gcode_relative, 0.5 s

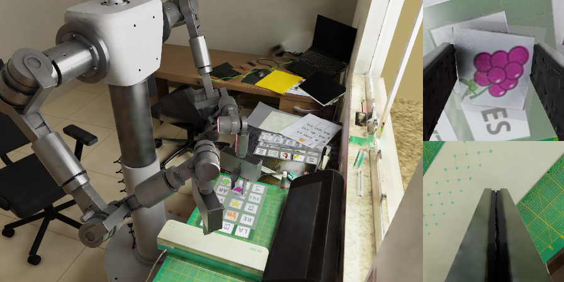R 414 -254 139, 1 0 -100, 65 -76 0, 0. L 413 81 32, -1 0 -100, -98 21 1, 43. Base. Camera 687 -889 957, -31 76 -56, 93 38 0

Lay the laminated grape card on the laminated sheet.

T2 G91 G1 X0.4 Y0.6 Z-2.5 A0.5 B0.0 C-0.5 S40.9
